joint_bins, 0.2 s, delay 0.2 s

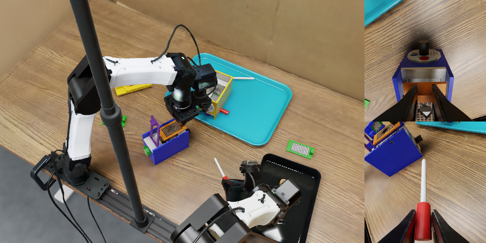R joints -21 64 20 -40 -59 -50, 186 -165 98, 37 77 -52, 65 -62 -45, 15. L joints -34 109 86 -69 -1 -9, 291 52 120, 0 1 -100, -46 -89 -1, 16. Camera -259 -285 1067, 48 29 -83, 51 -86 -1

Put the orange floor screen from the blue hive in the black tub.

104 134 143 105 134 110 0 129 135 144 121 137 122 0
